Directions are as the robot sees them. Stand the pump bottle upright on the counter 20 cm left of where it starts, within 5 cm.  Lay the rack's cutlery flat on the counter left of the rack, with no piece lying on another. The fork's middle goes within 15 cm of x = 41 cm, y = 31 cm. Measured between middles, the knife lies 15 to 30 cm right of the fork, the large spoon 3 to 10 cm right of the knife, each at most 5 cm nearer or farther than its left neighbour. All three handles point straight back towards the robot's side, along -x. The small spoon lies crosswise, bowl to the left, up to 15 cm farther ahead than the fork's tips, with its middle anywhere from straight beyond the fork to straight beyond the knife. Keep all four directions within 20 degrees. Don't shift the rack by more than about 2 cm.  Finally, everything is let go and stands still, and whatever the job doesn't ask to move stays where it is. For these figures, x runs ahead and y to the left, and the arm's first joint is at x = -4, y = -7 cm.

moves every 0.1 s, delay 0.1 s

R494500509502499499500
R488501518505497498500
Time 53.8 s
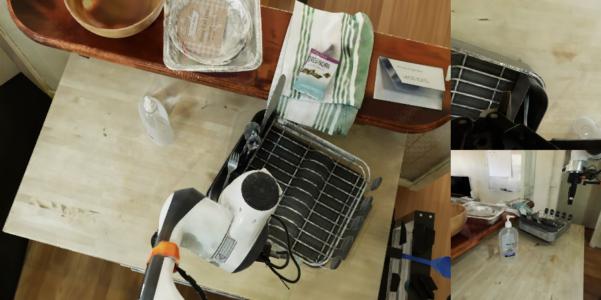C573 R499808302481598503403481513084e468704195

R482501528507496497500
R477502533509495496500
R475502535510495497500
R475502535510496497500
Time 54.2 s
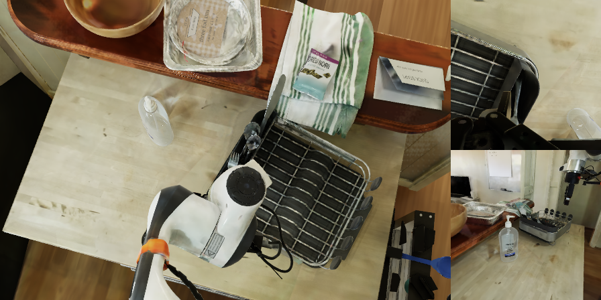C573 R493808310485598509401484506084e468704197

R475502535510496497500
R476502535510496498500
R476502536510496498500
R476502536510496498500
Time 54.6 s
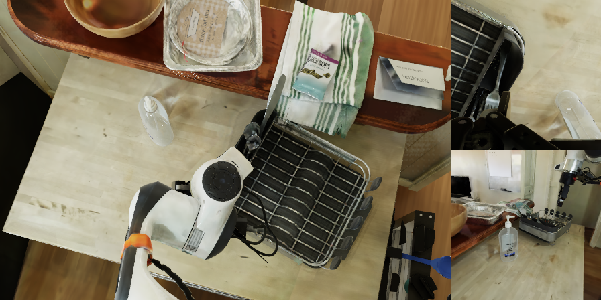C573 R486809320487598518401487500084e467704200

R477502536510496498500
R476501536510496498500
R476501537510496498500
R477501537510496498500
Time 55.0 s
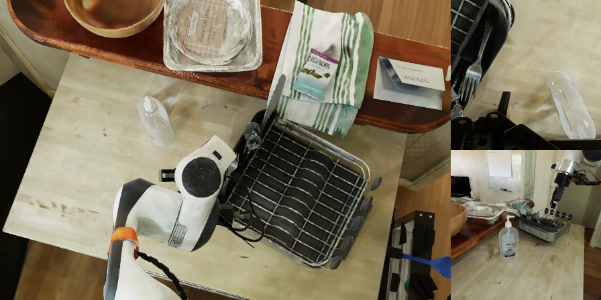C573 R479809330489596527401490495084e467704204

R477500538510496499500
R477500539510496499500
R477499540511495499500
R477499541511495499500
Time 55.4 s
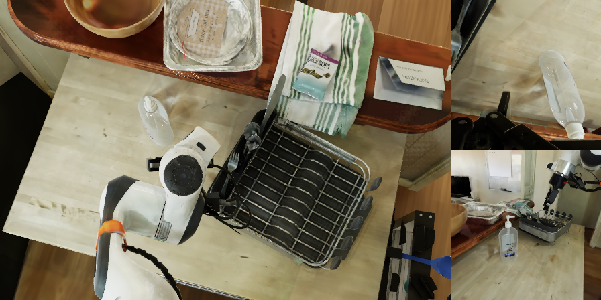C573 R472810339490593536401493490084e467704209

R477500541511495499500
R477500541510495499500
R477500541510495499500
R478499541510495499500
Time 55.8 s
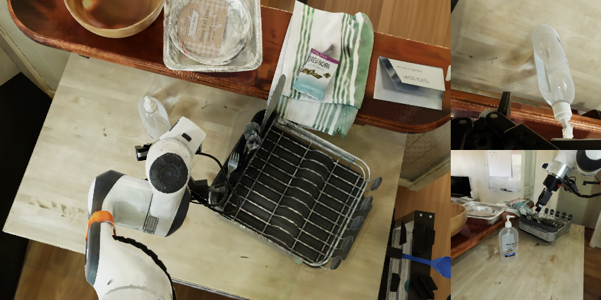C573 R465810349489589544401495485084e466705215

R484499532508497499500
R486499529507497499500
R487499527507497499500
R487498526507497500500
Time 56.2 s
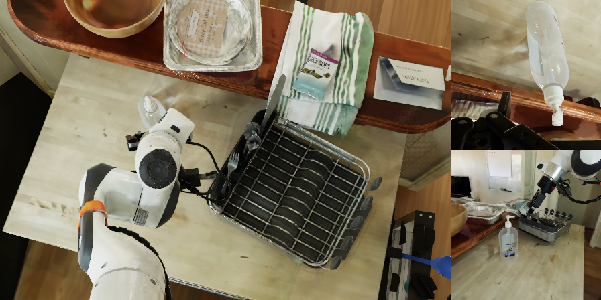C573 R460810357489586550402498482084e465706221

R489498523506498500500
R491498520505498500500
R492498518504498500500
R493497517504498500500
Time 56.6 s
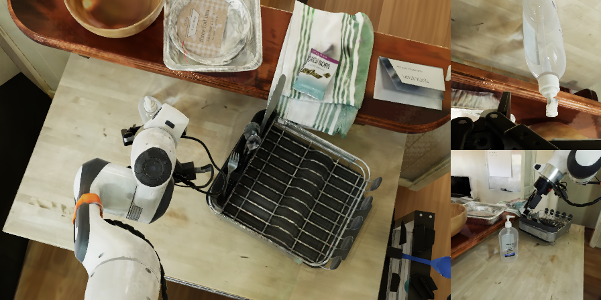C573 R457811361488584553402498480084e464707225

R493497517504498500500
R493497517504498500500
R493498516504499499500
R494498514504499499500
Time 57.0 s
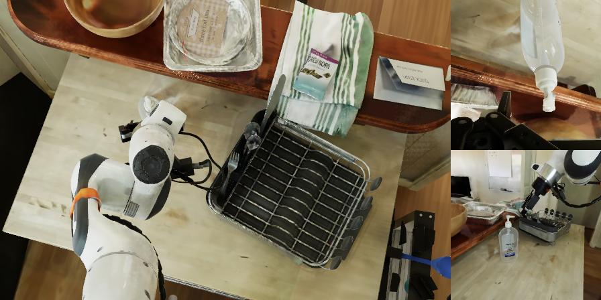C573 R456811364487583555402499479084e464707227

R495498511503499500500
R497498509
R498497508
R499496508
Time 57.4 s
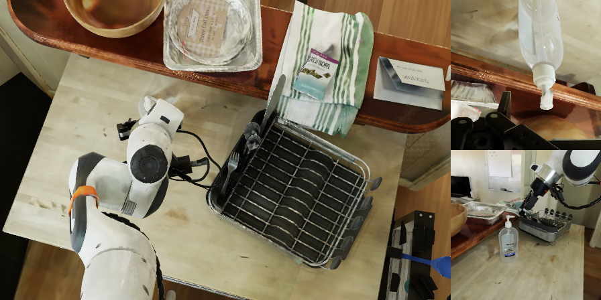C573 R455811365487582556402499479084e463708228

R499496507
R499497506
R500499504
R500500502
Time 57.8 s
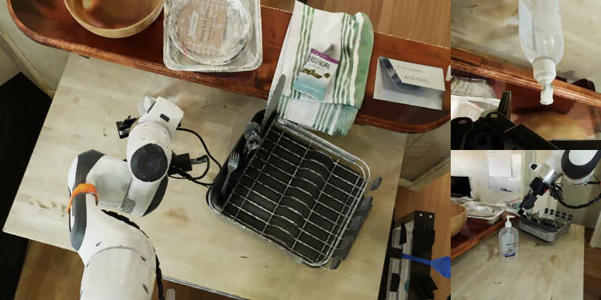C573 R454810366487581557402499478084e463708228

hold
hold
hold
hold
R500508505500500500490
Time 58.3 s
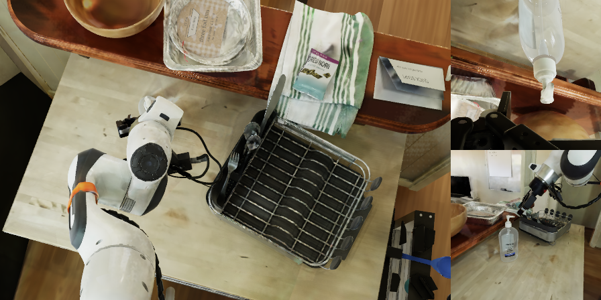C573 R454810367487581557402499478084e463708230

R499517511500500500490
R498525517500500500492
R497531521
R499524518
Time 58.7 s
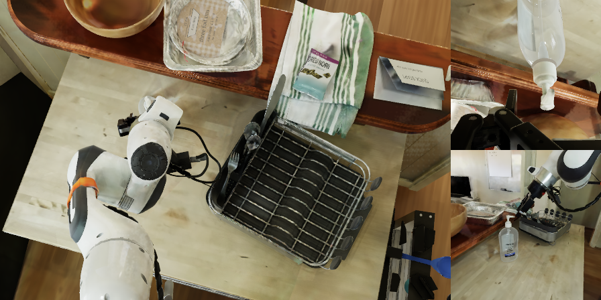C573 R453815369486581557402499478074e463710234

R499522518
R500518517
R500514515
R500513513
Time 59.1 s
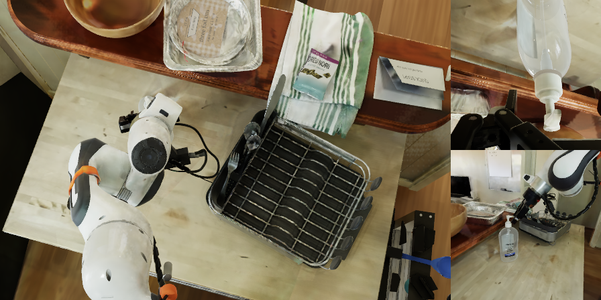C573 R453822373487581557402499478074e462713241

R500511511
R500509510
R500508509
R500506508
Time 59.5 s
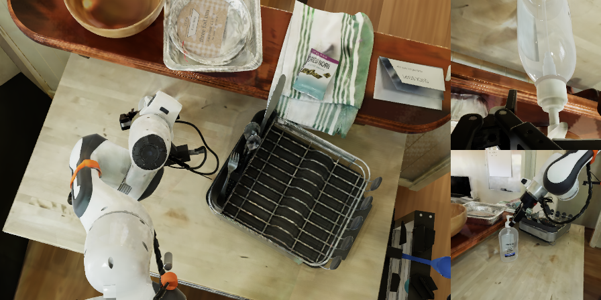C573 R452825376487581557402499478074e462715245

R500506507
R500506507
R500505506
R501503505
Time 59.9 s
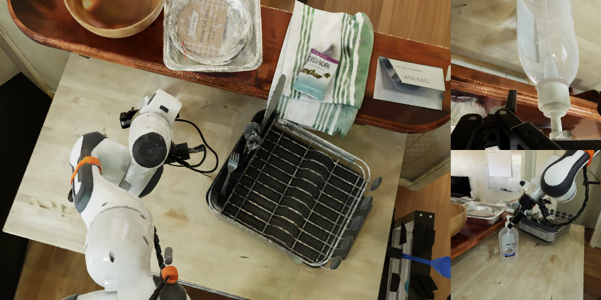C573 R452827377487581557402499478074e462716247

R501502503
R501500502501500500460
R501499501501500500460
R501499501500500499460
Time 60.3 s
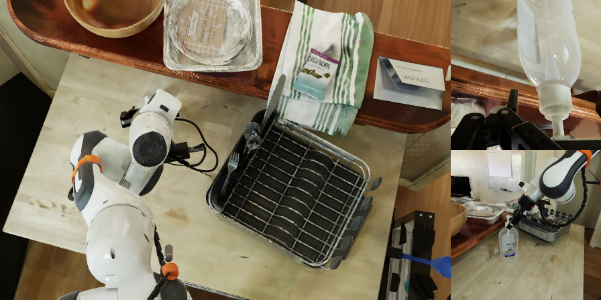C573 R452828378487581557402499478062e462717248

R501500501500500499460
R501500500500500499460
R501500500500500499460
R501500500500500499465
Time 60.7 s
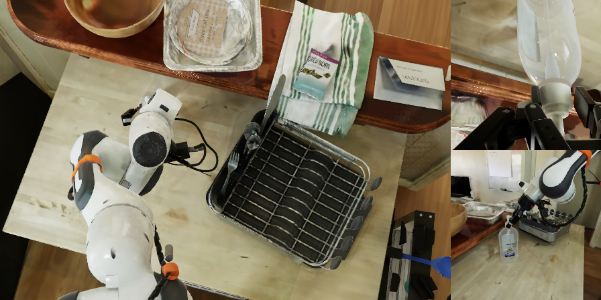C573 R452827378487581557402499478030e462717248

R501500500500500499470
R500500500500500500470
R500500500500500500470
hold
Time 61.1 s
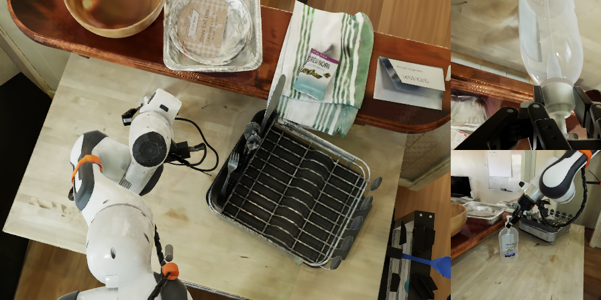C573 R452827378487581557402500478030e462717248

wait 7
R495491501
R489481503
R479480506
R468480507
R462484507
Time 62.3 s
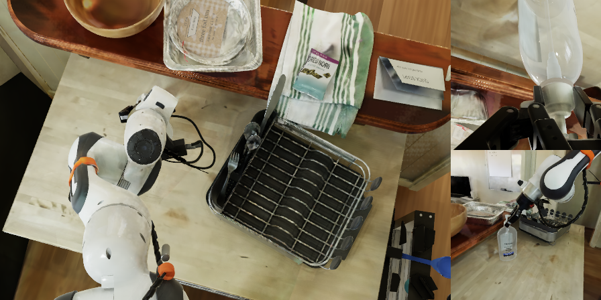C573 R448825380488580558402501479030e459717247

R461489508
R462492509
R464495511
R465497513
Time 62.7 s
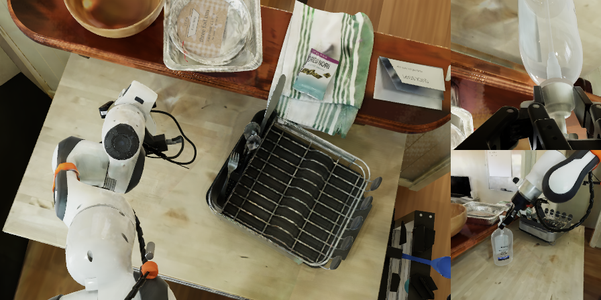C573 R436823382487580558402501478030e454718248

R465497514
R464497515
R464496515
R464496515
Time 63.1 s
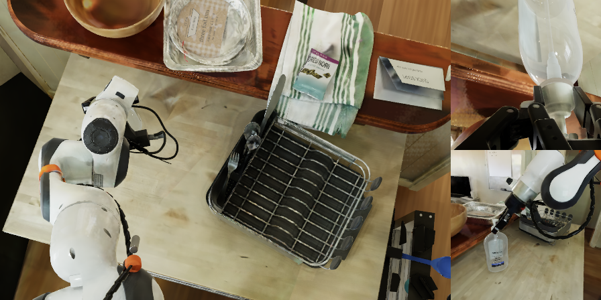C573 R426823385487580558402500478030e449720249

R464496515
R465496515
R465496515
R465496515
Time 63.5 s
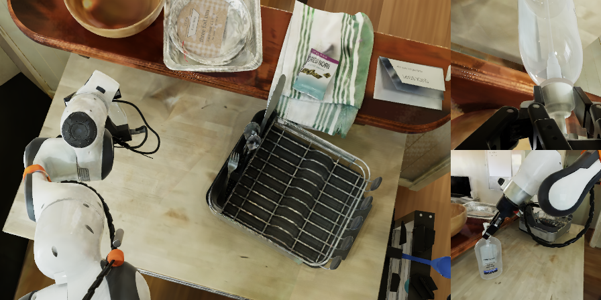C573 R415823388487580558403500478030e443723251

R466496515
R475496513
R478498512
R482499510
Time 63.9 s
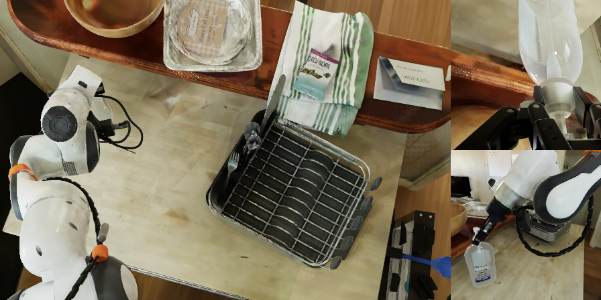C573 R406823391487580558403500478030e438726253

R483499509
R487498507
R490501506
R494502505
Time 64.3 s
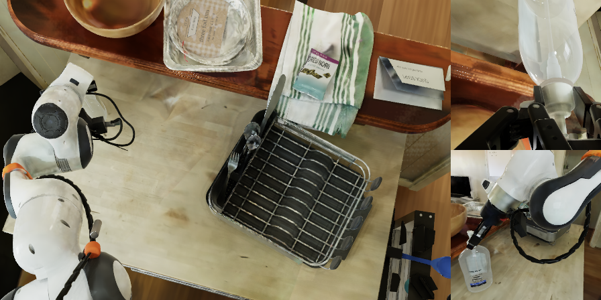C573 R402824393487580558403500478030e436729254

R496504504
R496505503
R496502503
R496502502
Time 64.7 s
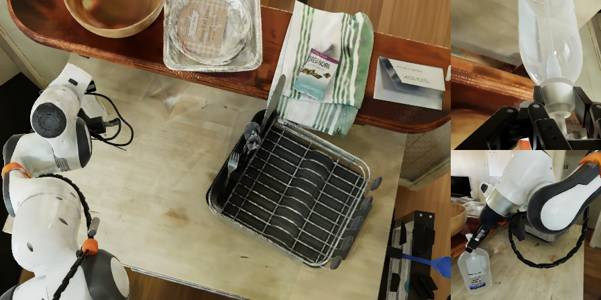C573 R401827393487581558402501478030e435730255

R496502502
R496500502
R497500501
R497500501499501501540
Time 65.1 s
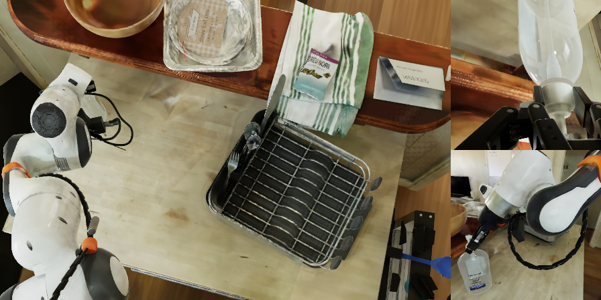C573 R401827394487581558402501478030e435731256

R497500501499501501540
R497500501499501501540
R497500501499500500532
R498500500499500500524
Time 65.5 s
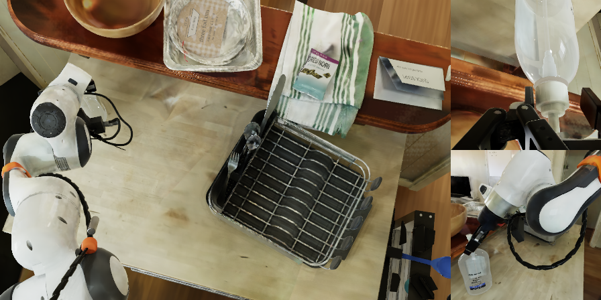C573 R400827394487580558402500478054e435731256

R499501500499500500515
R500501499499500500506
hold
hold
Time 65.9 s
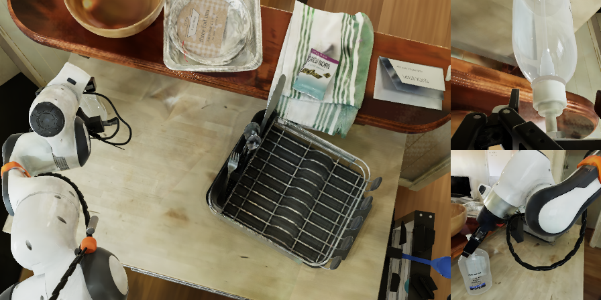C573 R400827394487581558402500478069e434731256

hold
hold
hold
hold
hold
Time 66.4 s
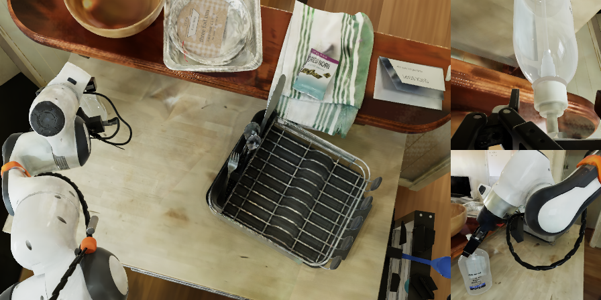C573 R400827394487581558402500478069e434731256

hold
hold
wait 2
R502488491
R504477483
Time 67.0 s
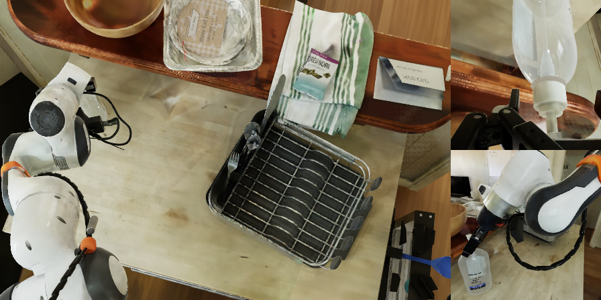C573 R400827394487581558402500479069e434730255

R507468470499501500500
R511463457497503500500
R514468449496504500500
R516476446496505500500
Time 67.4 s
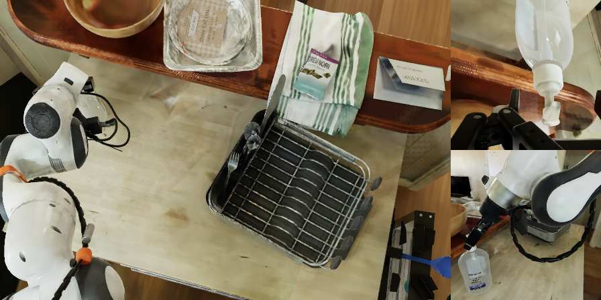C573 R402818389489581558402501480069e435725249

R522485447495506500500
R526492450495507500500
R531495455495507500500
R534497459496507500500
